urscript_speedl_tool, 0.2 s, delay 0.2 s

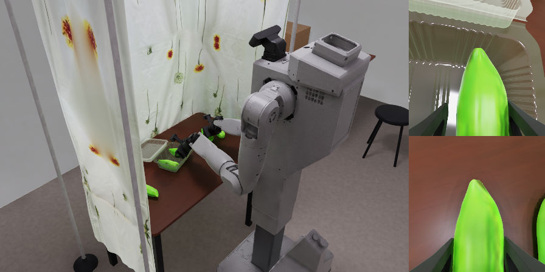R 21 1284 1896, -31 76 57, 88 0 48, 48. L -153 1284 1703, -52 74 43, 40 -24 88, 58. Base. Head 0 60. Camera 1317, 0 56 83, 100 0 0

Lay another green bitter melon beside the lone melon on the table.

speedl(in_tool([-0.003, 0.000, 0.003, 0.00, 0.00, 0.00]), a=5) # right
rq_move(159) # right
speedl(in_tool([0.000, -0.001, 0.001, 0.00, 0.00, 0.00]), a=5) # left
rq_move(96) # left
set_base([0.000, 0.000, 0.00])
set_head([0.00, 0.00])
